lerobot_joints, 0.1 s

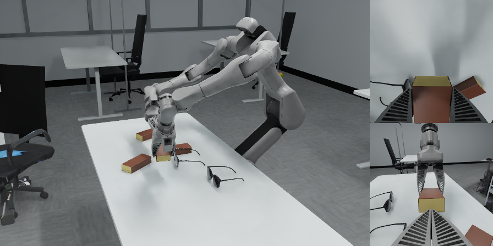R joints -25 -48 -40 -87 36 -2 58, 511 -3 178, 14 93 -33, 99 -15 -1, 0. L joints -42 49 120 -71 136 5 62, 537 170 131, -8 -51 -86, 99 -14 0, 74. Camera 983 1685 861, -32 -88 -34, -94 35 0
{"right_j1.pos": -25.1, "right_j2.pos": -48.1, "right_j3.pos": -40.1, "right_j4.pos": -86.6, "right_j5.pos": 36.4, "right_j6.pos": -1.7, "right_j7.pos": 57.7, "right_grip.pos": 0, "left_j1.pos": -42.1, "left_j2.pos": 48.9, "left_j3.pos": 120.1, "left_j4.pos": -70.6, "left_j5.pos": 136.0, "left_j6.pos": 4.8, "left_j7.pos": 62.2, "left_grip.pos": 62}

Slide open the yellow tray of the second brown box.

{"right_j1.pos": -24.9, "right_j2.pos": -47.8, "right_j3.pos": -40.4, "right_j4.pos": -86.3, "right_j5.pos": 35.9, "right_j6.pos": -1.7, "right_j7.pos": 57.5, "right_grip.pos": 0, "left_j1.pos": -43.0, "left_j2.pos": 48.9, "left_j3.pos": 121.9, "left_j4.pos": -70.8, "left_j5.pos": 135.6, "left_j6.pos": 5.7, "left_j7.pos": 61.7, "left_grip.pos": 46}
